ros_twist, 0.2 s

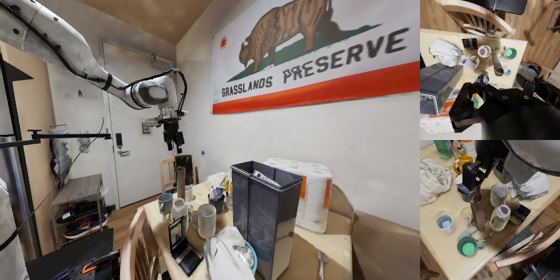R 476 115 395, 11 2 -99, -14 99 0, 87. Camera 250 -452 530, 62 78 -12, 78 -62 0

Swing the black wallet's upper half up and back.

twist: {linear: {x: 0.003, y: -0.002, z: 0.002}, angular: {x: 0.02, y: 0.00, z: 0.00}}
gripper: {position: 0.088}
